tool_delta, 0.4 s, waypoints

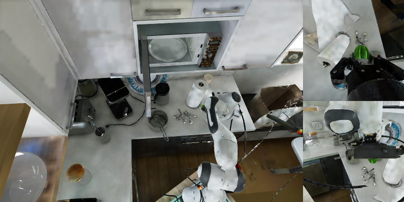R 412 1158 681, -28 90 34, -50 16 -85, 56. Camera 1439, 0 85 53, 100 0 0

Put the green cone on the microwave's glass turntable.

R400502426512476516460
